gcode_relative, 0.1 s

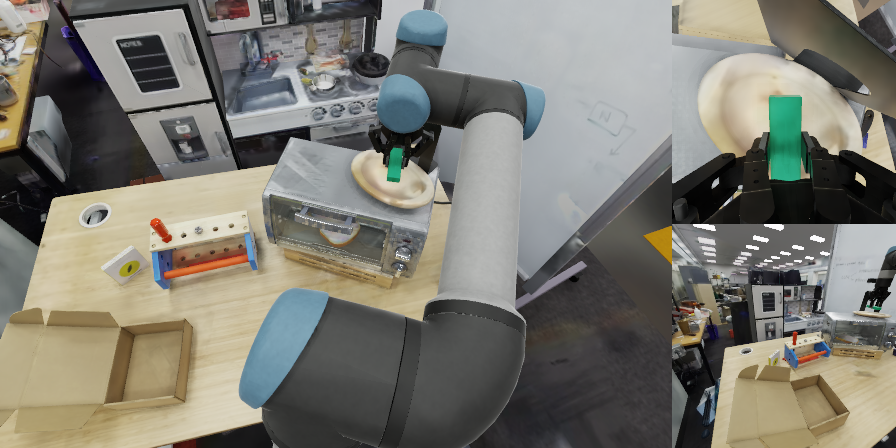R 635 -309 326, 0 0 -100, -49 -87 0, 26. Camera 162 11 914, 51 -20 -84, -35 -94 0

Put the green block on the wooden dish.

G91 G1 X-0.5 Y-0.3 Z-5.3 A0.0 B0.0 C0.5 S0.0
